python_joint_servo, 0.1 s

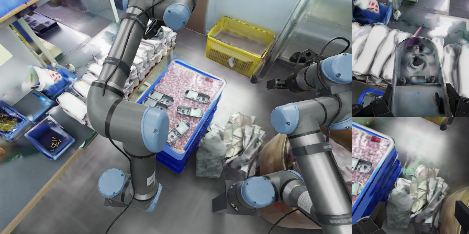R joints -73 -55 -112 -76 82 15, 377 -369 424, 48 0 -88, -2 -100 -1, 87. L joints -103 -108 -57 -103 131 -91, 610 201 481, 19 63 -75, 97 -23 5, 66. Camera -136 39 1046, 49 2 -87, 6 -100 1
right.servo_j([-1.280, -0.952, -1.946, -1.327, 1.433, 0.259])
right.gripper.move(0.087)
left.servo_j([-1.802, -1.883, -0.991, -1.798, 2.293, -1.590])
left.gripper.move(0.066)

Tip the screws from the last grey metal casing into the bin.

left.servo_j([-1.834, -1.937, -0.985, -1.752, 2.310, -1.587])
left.gripper.move(0.036)
